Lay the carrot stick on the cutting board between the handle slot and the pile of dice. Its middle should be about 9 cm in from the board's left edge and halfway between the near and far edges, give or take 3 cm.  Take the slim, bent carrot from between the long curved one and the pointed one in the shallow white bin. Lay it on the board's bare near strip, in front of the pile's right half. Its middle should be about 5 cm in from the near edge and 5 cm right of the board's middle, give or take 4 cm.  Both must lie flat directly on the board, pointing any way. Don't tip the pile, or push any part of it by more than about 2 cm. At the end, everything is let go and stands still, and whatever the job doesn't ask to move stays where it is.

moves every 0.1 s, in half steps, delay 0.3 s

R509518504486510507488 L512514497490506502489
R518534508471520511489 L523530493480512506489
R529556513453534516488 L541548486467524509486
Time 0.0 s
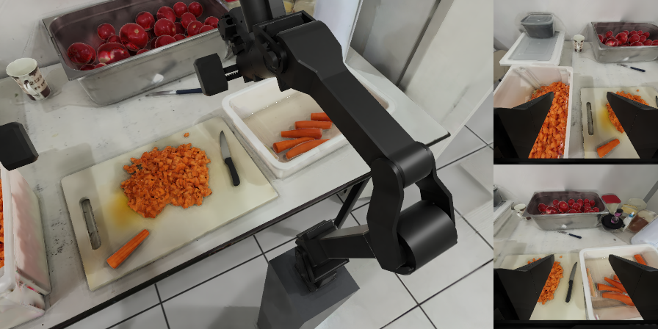C555 R496602382465563569589500545087 L395605327466565568589499545086

R536568514443544520490 L551560483459532513494
R540574518441554520484 L559570480454536510484
R540574518443556516494 L562574479452540509500
R540574518445560510482 L560574479453542507483
R541574516445562506495 L560574479456544506500
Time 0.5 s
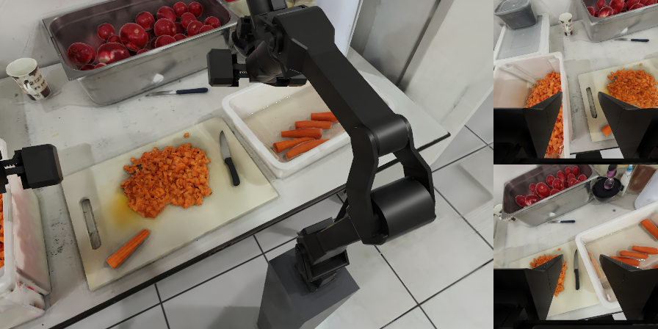C555 R503615385473581553596522515058 L404615325473578557595513526058

R541574516447564501494 L563574478457546503494
R540574518450566495507 L563574478456548500507
R540574518454568490500 L563572478458548496500
R540574518456568487500 L563572478461550494500
R543574517460568482500 L559568480465546491500
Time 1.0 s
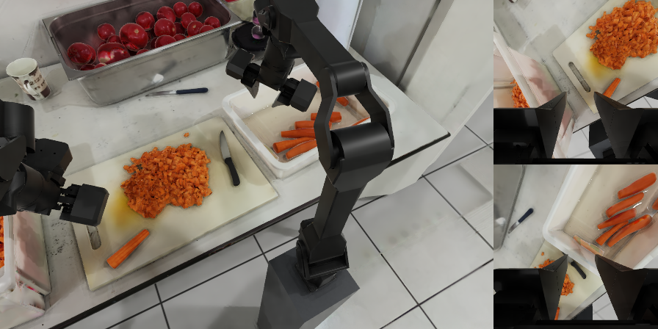C555 R514635387489597519586519453041 L419633319485594531596521482043

R541572516461566478500 L556564481467546490500
R531556514470552478500 L541550486475534491500
R521542512480538482500 L530538487484524493500
R511520505491520491500 L514516493491512496500
R504506502497506497500 L505506498
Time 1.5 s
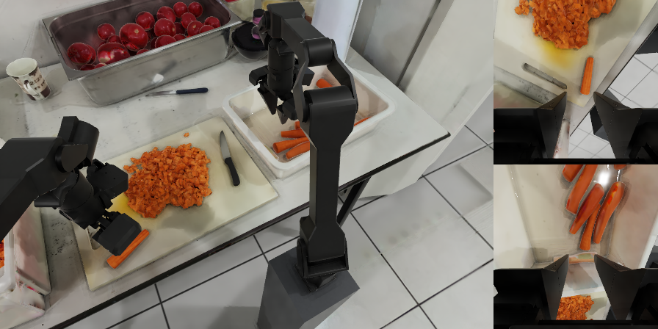C555 R524653390505599486546485412040 L433649315499600503581503441042

hold
R498498504
hold
hold
hold
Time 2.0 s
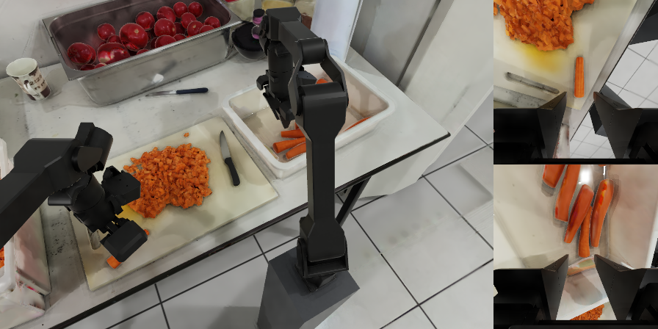C555 R526657391509597478533476409040 L435653314501600497576497435042

hold
R496516489497502501500 L500520500
R494534480 L500538500
R493554471496500500500 L500560500502502501500
R496564470496500500500 L501570498
R500554476 L501558498
R501538487 L500540500
